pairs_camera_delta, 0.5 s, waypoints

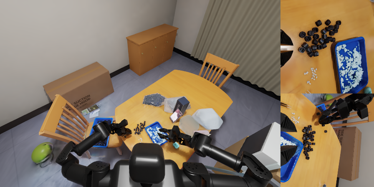R 161 322 965, -75 -2 66, 52 -64 57, 26. L -96 367 1096, 63 39 68, 29 69 -66, 10. Camera 1109, -1 -67 -75

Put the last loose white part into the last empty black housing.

R: position x=+0 y=+0 z=+0 grip=+1 | L: position x=+54 y=+40 z=-29 rotation rx=+1.1 ry=+27.7 rz=+24.6 grip=-1
